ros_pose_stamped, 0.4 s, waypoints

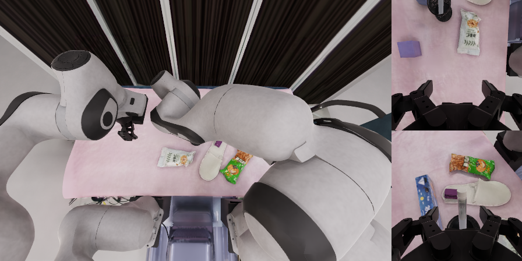R 397 -20 189, -17 -51 -84, -93 37 -3, 71. L 333 244 323, 1 -1 -100, -100 1 -1, 85. Camera 112 -2 863, 37 3 -93, 6 -100 -1
right_pose: {position: {x: 0.3971, y: -0.0200, z: 0.1894}, orientation: {x: 0.536, y: -0.796, z: 0.171, w: 0.224}}
right_gripper: {position: 0.0715}
left_pose: {position: {x: 0.3326, y: 0.2441, z: 0.3228}, orientation: {x: 0.704, y: -0.711, z: 0.008, w: 0.001}}
left_gripper: {position: 0.0849}

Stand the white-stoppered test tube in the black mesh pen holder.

right_pose: {position: {x: 0.3897, y: -0.0173, z: 0.2202}, orientation: {x: 0.541, y: -0.794, z: 0.157, w: 0.230}}
right_gripper: {position: 0.0850}
